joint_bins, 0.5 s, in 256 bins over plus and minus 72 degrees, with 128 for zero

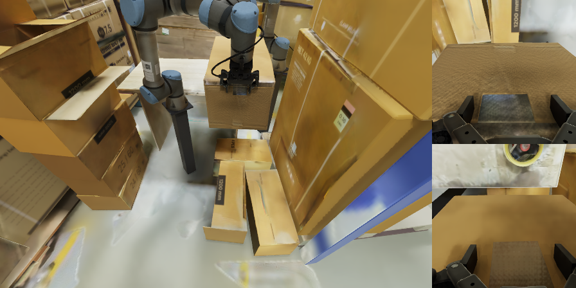R joints 19 -85 -101 -69 99 149, -85 38 327, -23 19 -95, -64 -77 0, 88. L joints -253 -101 -78 -101 105 -306, -520 390 327, 23 -19 -95, 63 78 0, 88. Camera -1054 850 745, 58 -37 -72, -56 -83 -2

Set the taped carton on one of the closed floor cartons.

140 104 149 132 125 139 255 112 101 162 117 125 112 255
